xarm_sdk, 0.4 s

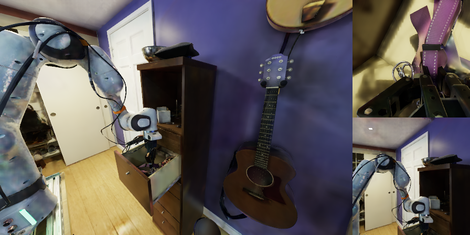R 468 -108 12, -16 -20 -97, 79 56 -25, 14. Camera 163 -601 489, 69 66 -30, 69 -73 0
arm.set_servo_cartesian([468.1, -108.4, 11.6, -165.7, 3.8, 126.3])
arm.set_gripper_position(139)

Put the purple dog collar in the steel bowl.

arm.set_servo_cartesian([449.5, -114.9, 129.6, -178.7, 2.1, 114.9])
arm.set_gripper_position(2)
